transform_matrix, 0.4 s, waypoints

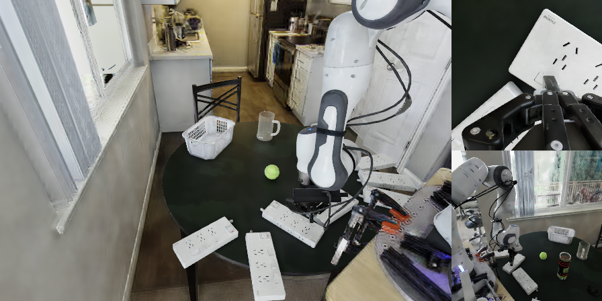R 340 38 54, -22 -4 -98, 72 67 -19, 0. Camera 56 644 738, 66 -51 -55, -60 -80 1
matrix: -0.661 0.718 -0.217 0.340 0.741 0.670 -0.040 0.038 0.117 -0.188 -0.975 0.054; gripper: 0.000

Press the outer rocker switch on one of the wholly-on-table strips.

matrix: -0.665 0.714 -0.219 0.340 0.738 0.673 -0.049 0.038 0.113 -0.195 -0.974 0.052
